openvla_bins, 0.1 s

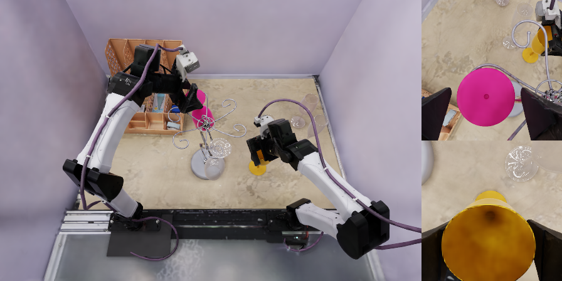R 204 47 911, -25 -7 96, 90 -38 21, 88. L -53 -151 763, 81 -7 58, 42 77 -48, 88. Camera 951, 0 -49 -87

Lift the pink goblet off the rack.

130 129 121 128 128 128 255 128 130 131 127 128 128 254
